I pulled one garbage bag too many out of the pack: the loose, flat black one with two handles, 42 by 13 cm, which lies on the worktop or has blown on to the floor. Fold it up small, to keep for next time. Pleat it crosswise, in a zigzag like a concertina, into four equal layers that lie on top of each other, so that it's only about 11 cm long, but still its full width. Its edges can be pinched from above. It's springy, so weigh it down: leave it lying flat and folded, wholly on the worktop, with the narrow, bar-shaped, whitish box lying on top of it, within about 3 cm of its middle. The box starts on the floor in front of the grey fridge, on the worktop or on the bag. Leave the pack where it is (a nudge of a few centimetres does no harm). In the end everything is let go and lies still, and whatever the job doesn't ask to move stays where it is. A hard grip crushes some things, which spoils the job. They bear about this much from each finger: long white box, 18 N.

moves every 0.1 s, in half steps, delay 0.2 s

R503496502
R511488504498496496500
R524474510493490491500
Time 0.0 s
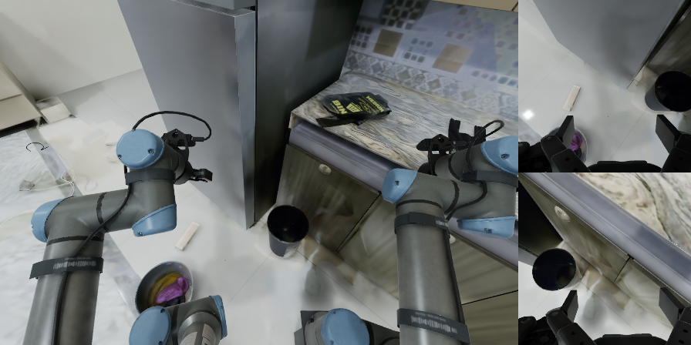C548 R623635360502587549600498499088 L450634361503587549600500495088

R538460514488484488500
R553450517485478486500
R564444517483474485500
R571440517482470483500
R580438515478466482500
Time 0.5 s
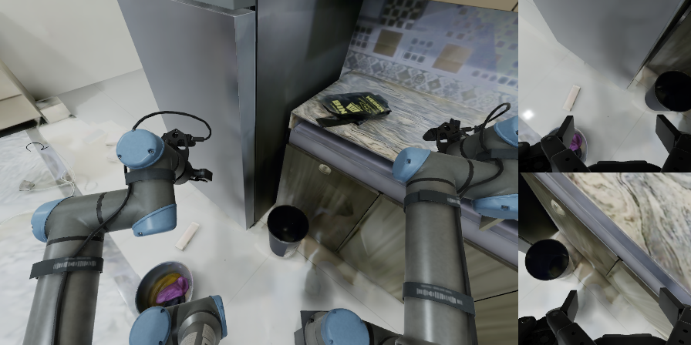C548 R630628362503591542599492511088 L450634361503587549600500495088

R586440512477462484500
R592444506474460485500
R592450498475460487500
R590454493474458489500
R588462489476458493500
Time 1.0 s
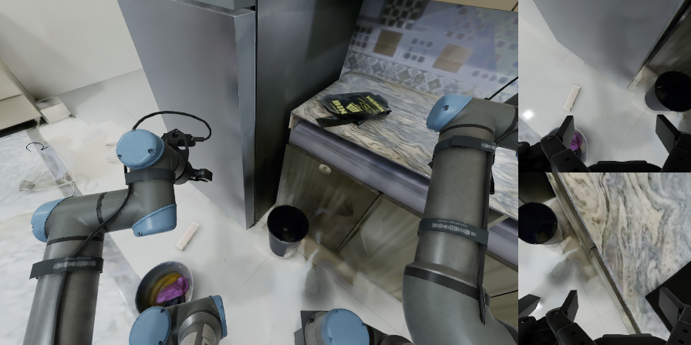C548 R648614365505596527590484540088 L450634361503587549600500495088

R585468483477456496500
R579478477478458498500
R570484472479462499500
R560490473483466501500
R551494472485470502500
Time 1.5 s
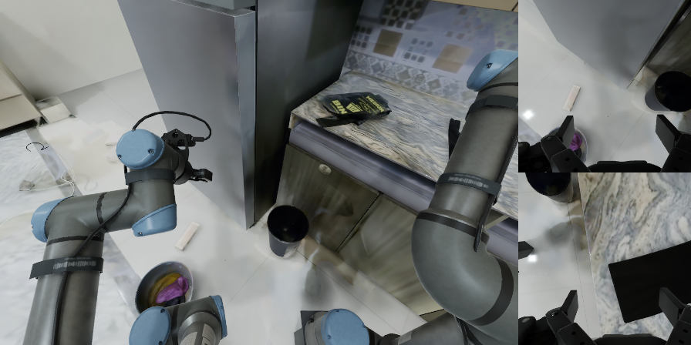C548 R667607361503599510571491570088 L450634361503587549600500495088

R542498476486474504500
R530500481490482501500
R519500488495488501500
R509500493
R504500498
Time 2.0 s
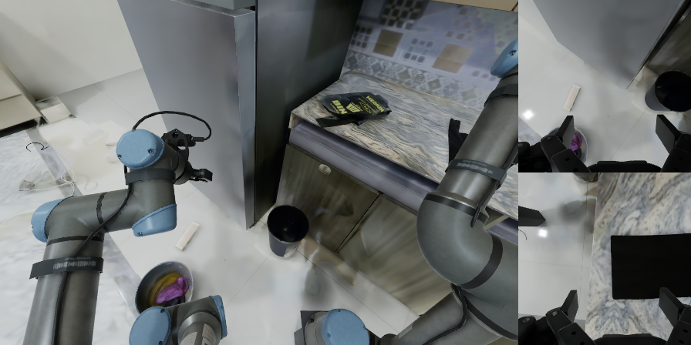C548 R676606356500600500556500583088 L450634361503587549600500495088

hold
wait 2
R502510501
R507534504
R507564504
R505586503500498500500
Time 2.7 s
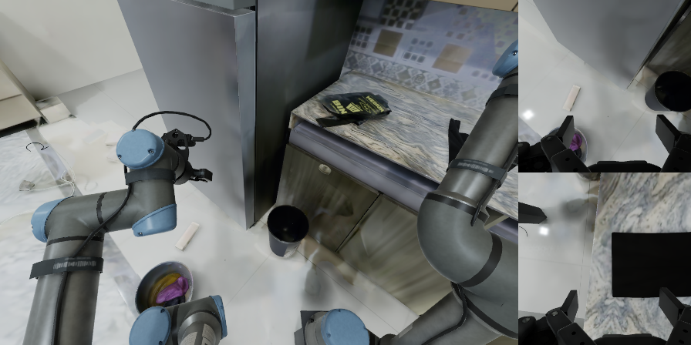C548 R678607356500600499554501584088 L450634361503587549600500495088

R499588497500496500500
R499566495
R499532495
R499508497
hold
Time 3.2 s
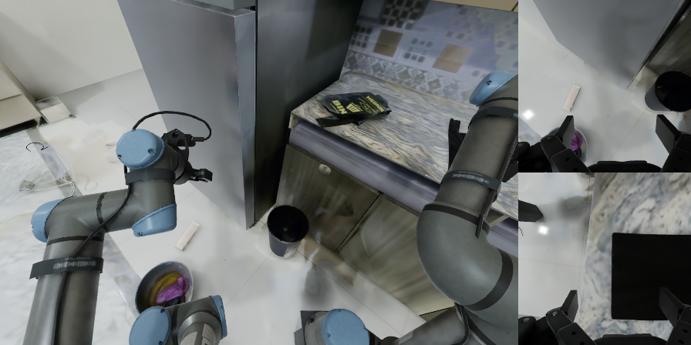C548 R678623356500600499553501585088 L450634361503587549600500495088

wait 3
R500504500
R499510502
R497512501
R497512501
R497510501
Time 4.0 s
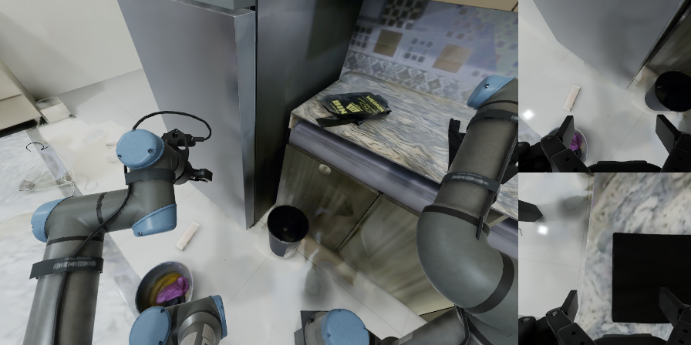C548 R678625356500600499553501585088 L450634361503587549600500495088

R498510503
R496506502
R496506502
R497506501
R499508502
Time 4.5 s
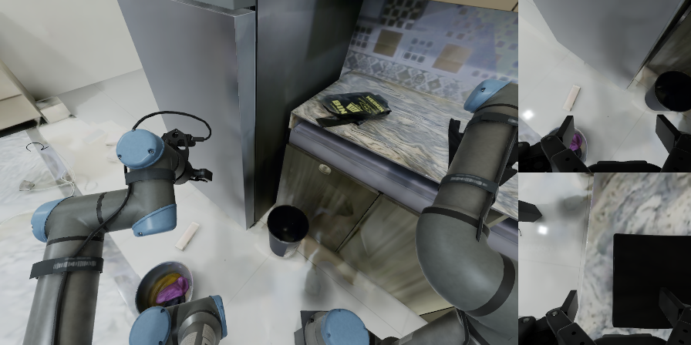C548 R678627356500600499553501585088 L450634361503587549600500495088

R499506502
R499506502
R497504501
R497506501
R497506501
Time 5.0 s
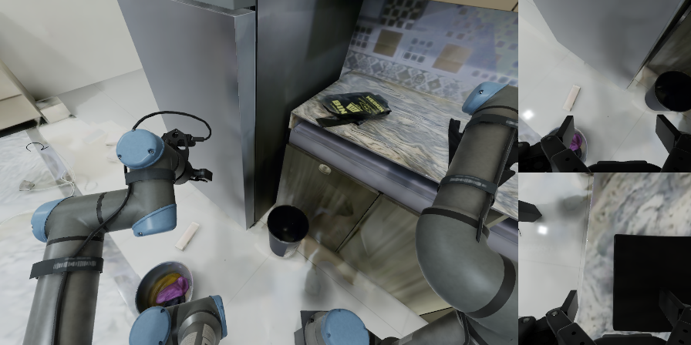C548 R678628356500600499553501585088 L450634361503587549600500495088

R498506503
R498506503
R498504503
R497506501
R497504501
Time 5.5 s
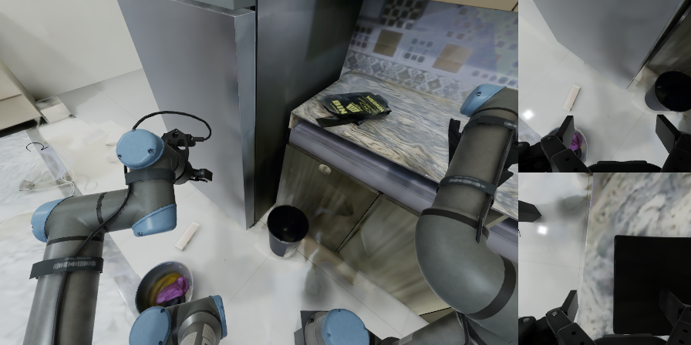C548 R678630356500600499553501585088 L450634361503587549600500495088

R497504501
hold
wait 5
R500502500500500500491
R500502500500500500491
R500502500500500500460
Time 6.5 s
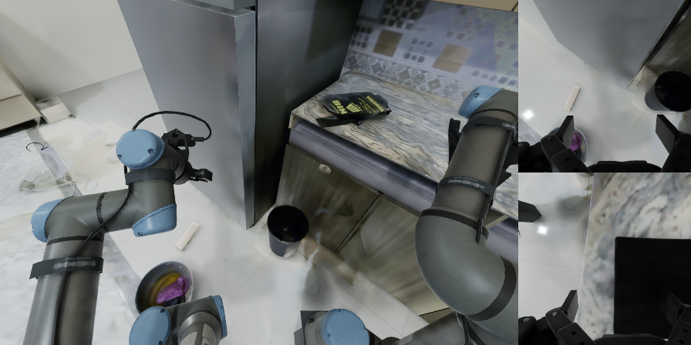C548 R677630356500600499553501585088 L450634361503587549600500495088

R500500500500500500460
R500500500500500500460
R500500500500500500460
R500500500500500500460
R500500500500500500462
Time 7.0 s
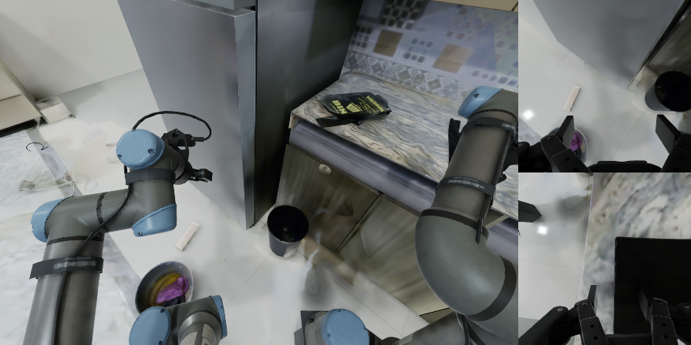C548 R677631356500600499553501585043 L450634361503587549600500495088

R500502500500500500471
R500502500500500500487
R502502501500500500492
R500502500500500500492
R500502500500500500492
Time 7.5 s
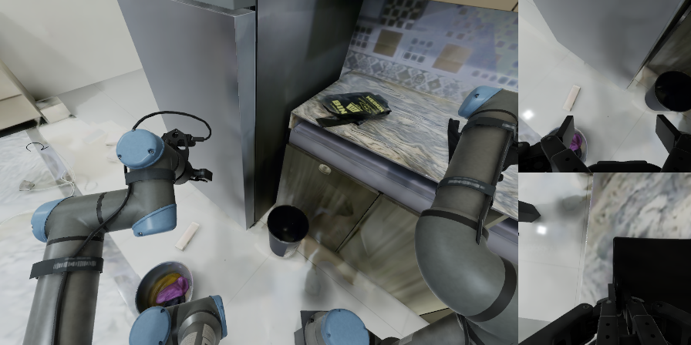C548 R677630356500600500553500585009 L450634361503587549600500495088

hold
hold
hold
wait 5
R502410497521500489492
R491204469566502463492
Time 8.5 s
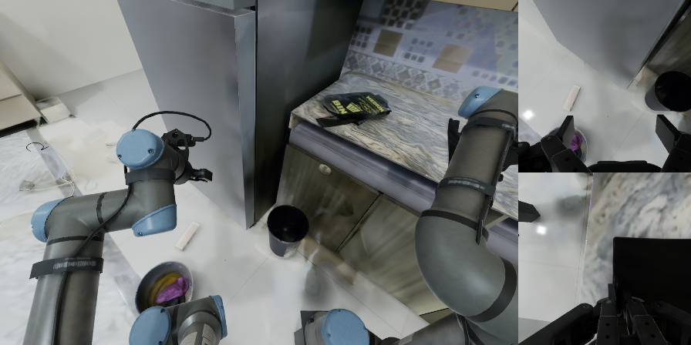C548 R677631356500600500553500585009 L450634361503587549600500495088

R491220469563502465492
R450122415579500449492
R460292442542500472492
R438234412555500463492
R471406462520500486492
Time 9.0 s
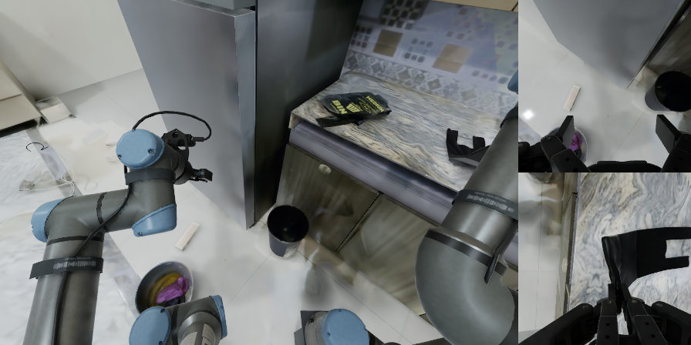C548 R673578348523589538548455576009 L450634361503587549600500495088

R479422469516500489492
hold
hold
hold
hold
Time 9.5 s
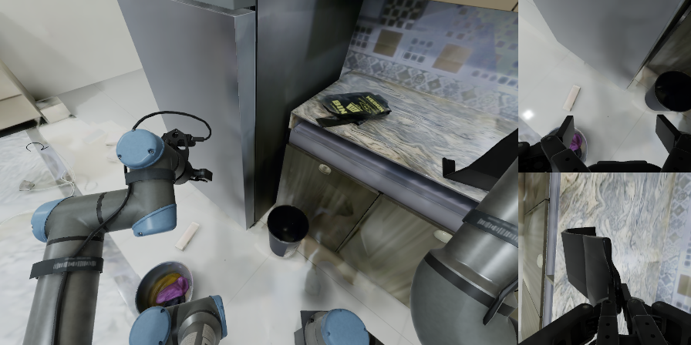C548 R668556341532579552542439567009 L450634361503587549600500495088

R507500509502500497492
R514500520505500496492
R518502529508500495492
R518500529509500496492
R518504529508500495492
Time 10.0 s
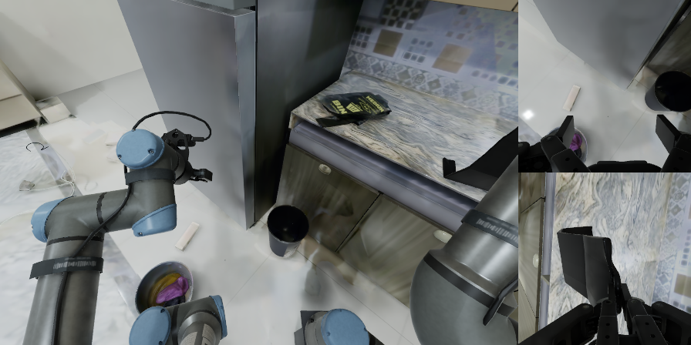C548 R669555342534577554541437566009 L450634361503587549600500495088

R516500528509500493492
R516500528508500495492
R509500520507500497492
R511500521507500497492
R513504522507500497492
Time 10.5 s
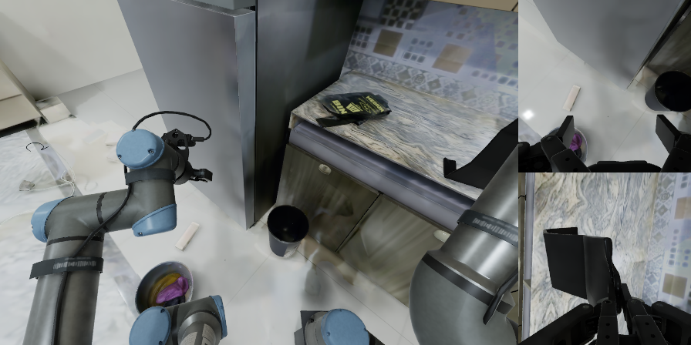C548 R673556349537573558538431561009 L450634361503587549600500495088

R518502529508500495492
R515502530508498495492
R518502532508500495492
R517502531508500495492
R518502532508500495492
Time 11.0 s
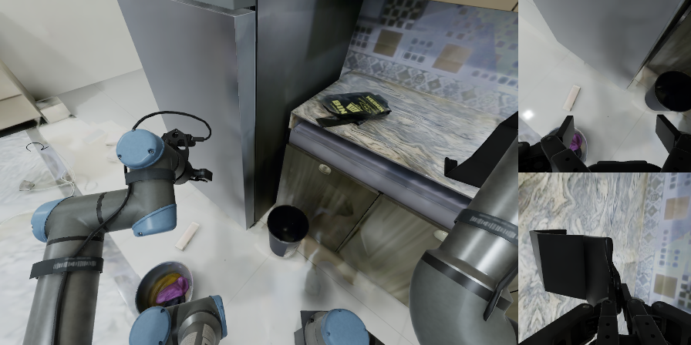C548 R676556354539568562536427558009 L450634361503587549600500495088

R511504521
R511502521505500496492
R512502523507500497492
R517500531508500495492
R519504530508500495492
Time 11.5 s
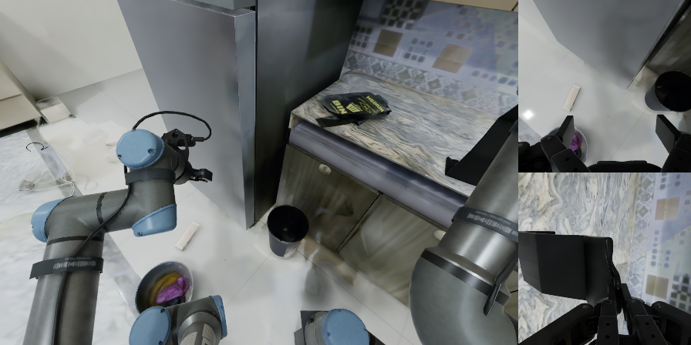C548 R680556359541564565534423554009 L450634361503587549600500495088

R518504529508500495492
R518504529508500495492
R517502531508500495492
R510502522
R511504521507500497492
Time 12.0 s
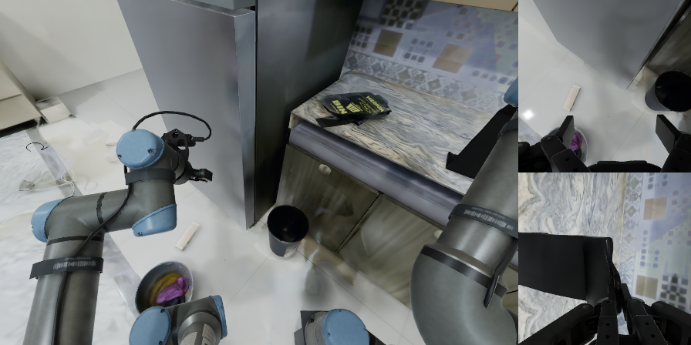C548 R684556366544558569531418549009 L450634361503587549600500495088

R514504524507500497492
R519504530508498495492
R519502530508500495492
R517502531508500495492
R518504529508500495492
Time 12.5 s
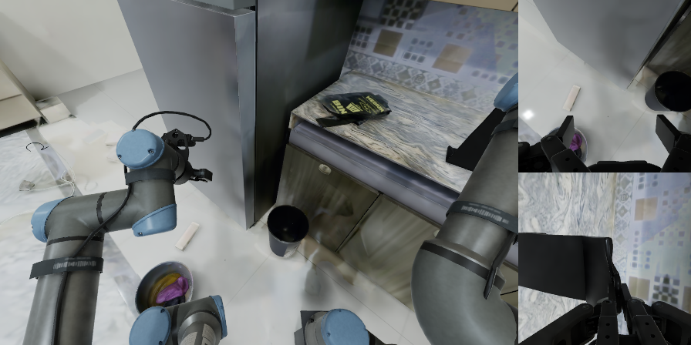C548 R687556371545552572528415545009 L450634361503587549600500495088

R517504531508500495492
R511504521
R510510518
R510518518497500501492
R512524523
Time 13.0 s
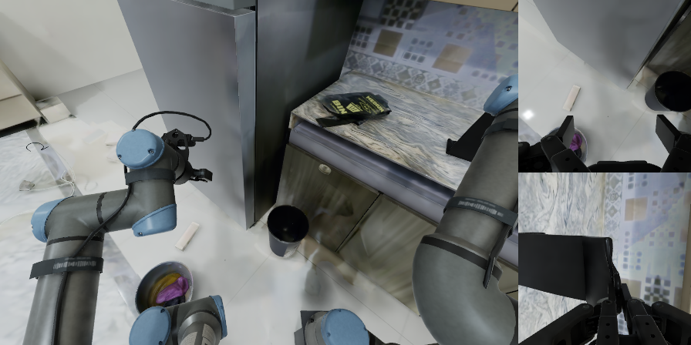C548 R690557376547547575525412540009 L450634361503587549600500495088

R511524521496498502492
R511522521
R513524522
R513522522497500501492
R511524521
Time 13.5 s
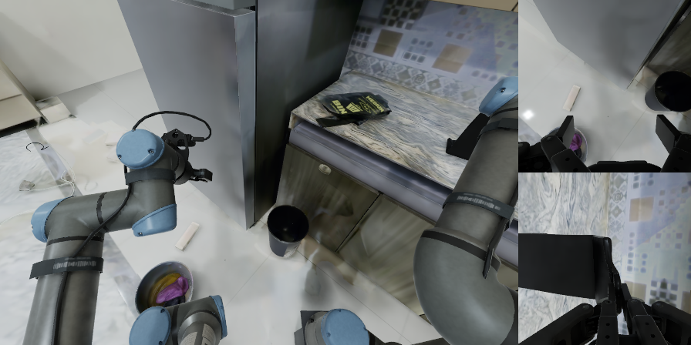C548 R693561381546549574526413542009 L450634361503587549600500495088

R508526514493500503492
R503526507492500505492
R501528503491500507492
R501524503492500505492
R501522503493500503492
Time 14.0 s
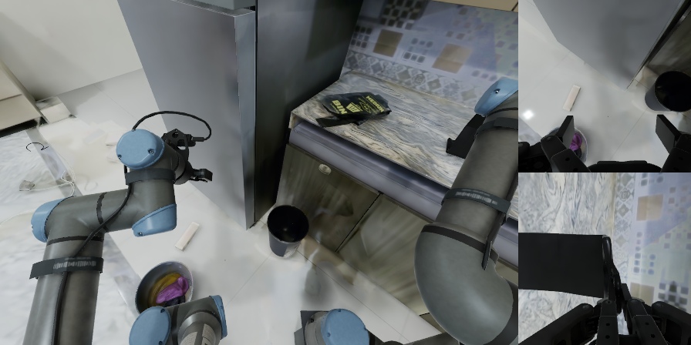C548 R695567384545553572528415545009 L450634361503587549600500495088

R501520503493500503492
R499514502
R500516504495500504492
R500514504
R501514503495500504492
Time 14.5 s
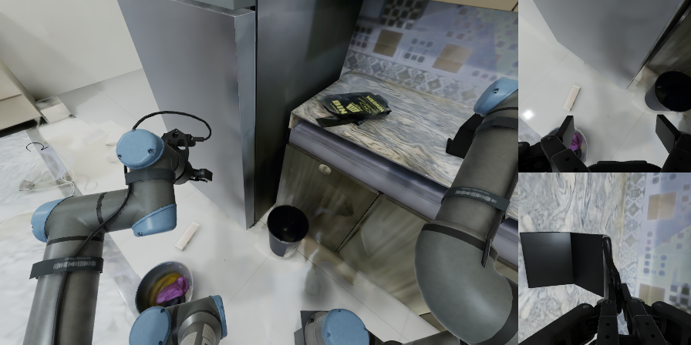C548 R695571384543557570530418549009 L450634361503587549600500495088

R499512502
R499510502495500501492
R499510502
R499510502496500502492
R499510502
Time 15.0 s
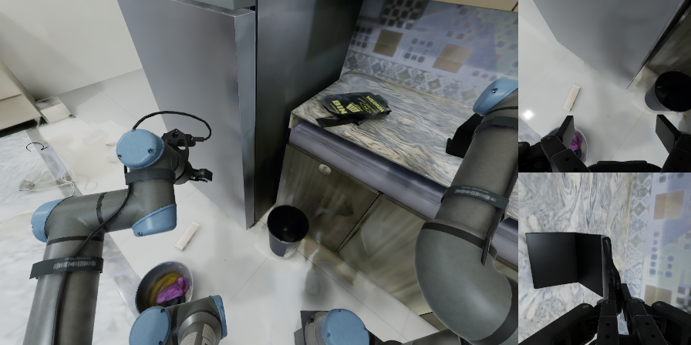C548 R695574384542560568532420551009 L450634361503587549600500495088

R499508502496500502492
R500506500
R500506500
R499506502
R499506502499500502492
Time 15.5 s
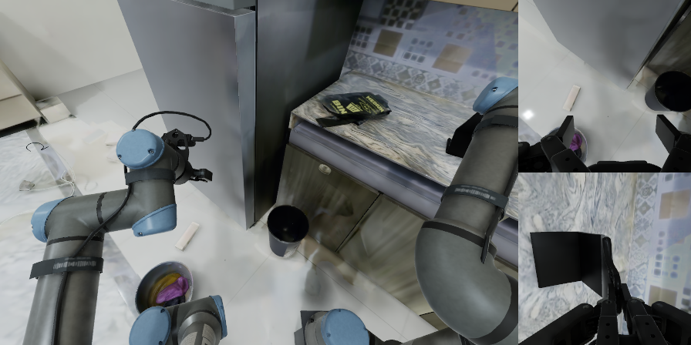C548 R695575384542562566533422553009 L450634361503587549600500495088

R500504500
R500506500496500502492
R500506500
R500506500
R499506502
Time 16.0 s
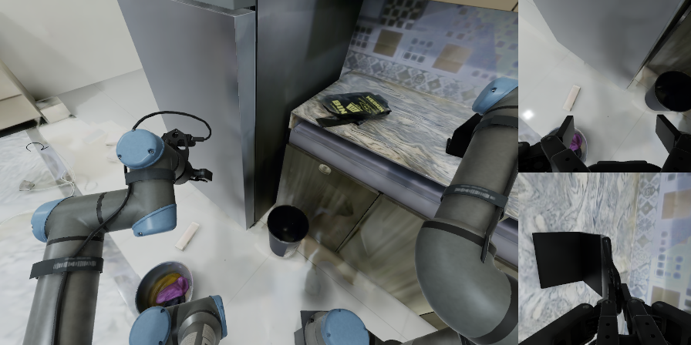C548 R695577384541563566534423554009 L450634361503587549600500495088

R499506502497500501492
R499504502
hold
hold
hold
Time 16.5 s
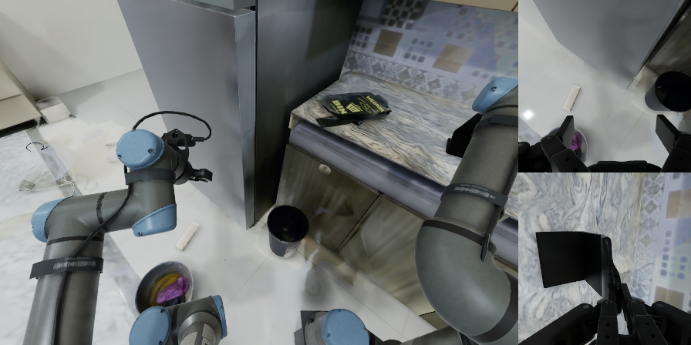C548 R695578384541565565534424555009 L450634361503587549600500495088

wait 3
R500506500
R501520498492500505492
R499542497484500511492
R497560493475500518492
R495576488469500521492
R491586480462500524492
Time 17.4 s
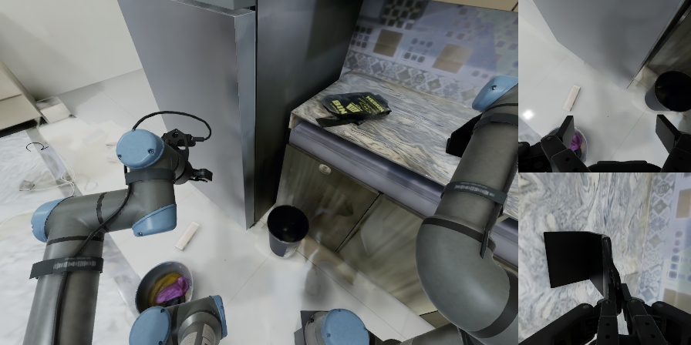C548 R695583384538570560537429560009 L450634361503587549600500495088

R486592473459502527492
R478592466456502527492
R473588459456500527492
R469578454457498526492
R467568450460498525492
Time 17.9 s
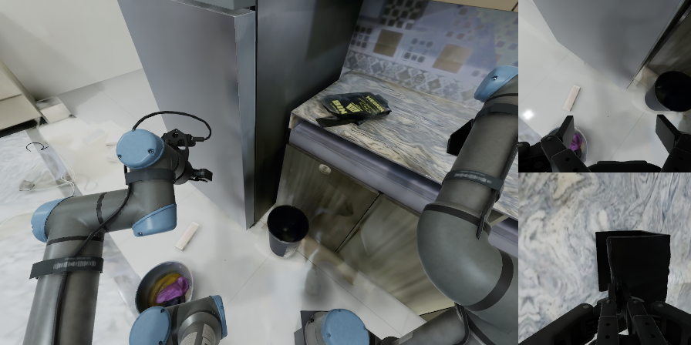C548 R692602379522591535549458577009 L450634361503587549600500495088

R469556451463500522492
R471544455468500518492
R476530465476500514492
R484516479485500510492
R493506491494500506492
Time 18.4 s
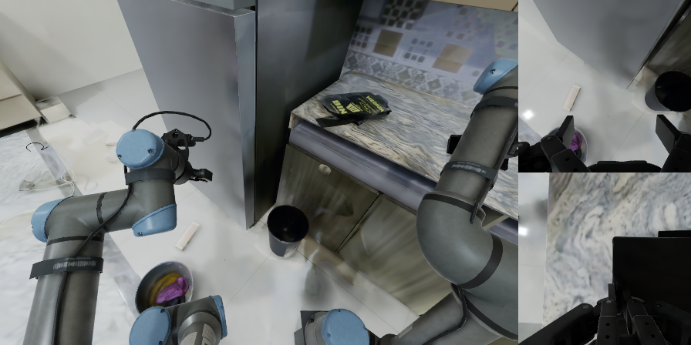C548 R685616368505600507553491584009 L450634361503587549600500495088

hold
hold
hold
hold
hold
